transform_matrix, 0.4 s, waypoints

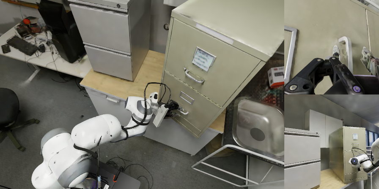R 617 -373 224, 43 -81 -39, -48 16 -86, 36. Camera 97 -355 1103, 51 24 -83, 42 -91 0
matrix: -0.764 -0.482 0.429 0.617 -0.558 0.160 -0.814 -0.373 0.324 -0.862 -0.391 0.224; gripper: 0.036

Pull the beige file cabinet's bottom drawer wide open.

matrix: -0.764 -0.481 0.429 0.618 -0.558 0.161 -0.814 -0.373 0.323 -0.862 -0.391 0.223
